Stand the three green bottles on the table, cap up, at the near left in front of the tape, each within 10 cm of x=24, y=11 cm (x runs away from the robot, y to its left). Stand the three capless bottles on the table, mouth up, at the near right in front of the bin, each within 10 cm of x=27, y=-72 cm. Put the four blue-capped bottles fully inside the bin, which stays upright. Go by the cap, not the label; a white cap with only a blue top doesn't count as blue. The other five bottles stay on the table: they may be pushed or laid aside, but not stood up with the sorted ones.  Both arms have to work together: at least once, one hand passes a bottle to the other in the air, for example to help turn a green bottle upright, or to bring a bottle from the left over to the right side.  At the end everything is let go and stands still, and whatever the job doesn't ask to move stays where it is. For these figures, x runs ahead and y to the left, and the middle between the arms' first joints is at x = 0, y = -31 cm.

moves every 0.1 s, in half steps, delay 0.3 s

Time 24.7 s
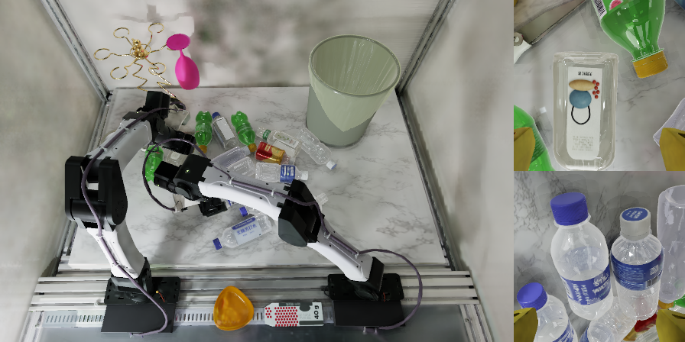C560 R470710351512591540466466588071 L437714397513591539594501465072

R510530497497494487500 L488502520
R512528496497496487500 L489502519
R512522496497496490500 L489502519
R512522496497496490500 L489502519
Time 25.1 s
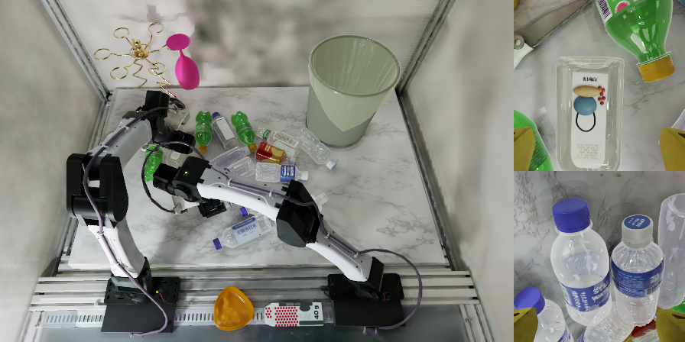C560 R469712351513591540463467587071 L436715398513591538594501465072

R512522496497496490500 L490502516
R510520497498498491500 L493502511
R508516497498498494500 L498500504
R504508499
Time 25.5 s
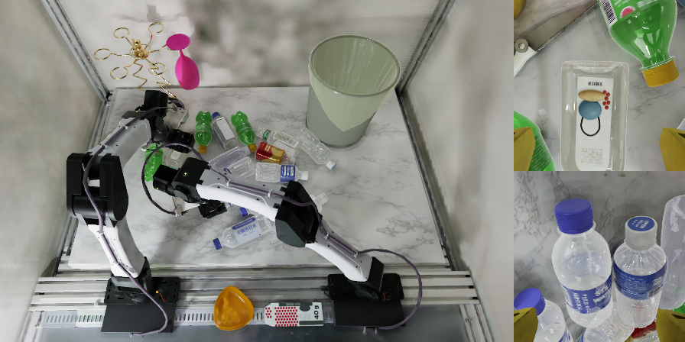C560 R469713351514591540461468586071 L435715400513591540594501466072

hold
R498496501
R498496501
hold
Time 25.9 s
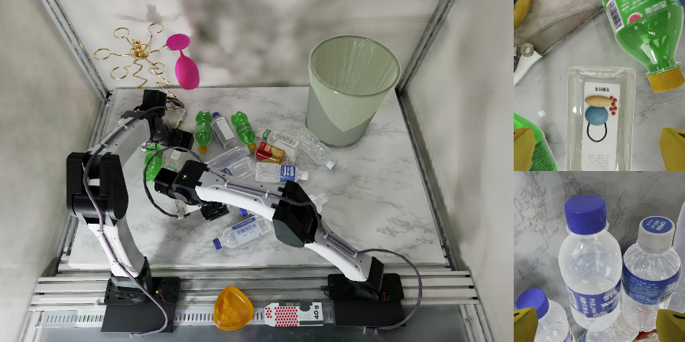C560 R470716350517590539459470586071 L435715401514590541594501467072

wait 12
R502516506498500497500 L502520503499502498507
R506534511495500491500 L505538506499504498507
R510554515495500487500 L507560509499506498500
R510568515494500482500 L507570509497506500500
R512558516493502485500 L507564502
R512544519495502487500 L506556501
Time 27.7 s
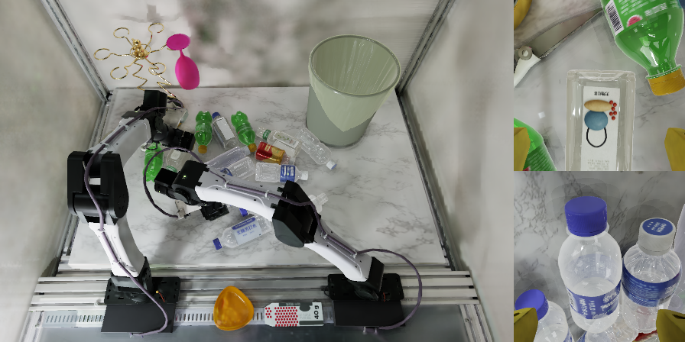C560 R470717350517590539458471586071 L435717402514590541594501466078

R513532520496502488500 L506550498
R515528516496502488500 L506548498
R521530511493502485500 L506546495
R526528507494502482500 L507544492
